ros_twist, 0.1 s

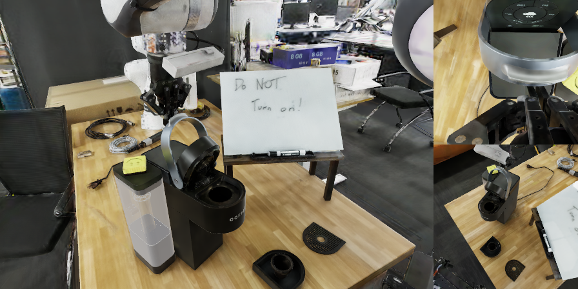R 717 54 409, 12 0 -99, -3 100 -1, 7. Camera 217 403 669, 61 -63 -48, -73 -68 -4

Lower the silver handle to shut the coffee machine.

twist: {linear: {x: 0.000, y: 0.000, z: 0.000}, angular: {x: 0.00, y: 0.00, z: 0.00}}
gripper: {position: 0.007}
